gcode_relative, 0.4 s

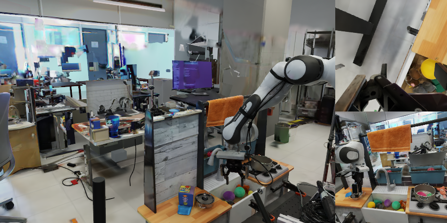R 546 21 227, -23 12 -96, 88 44 -16, 72. Camera -146 912 860, 80 -55 -23, -57 -82 0

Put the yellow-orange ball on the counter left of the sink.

G91 G1 X30.7 Y-10.2 Z-33.6 A-1.0 B0.1 C-6.8 S73.0
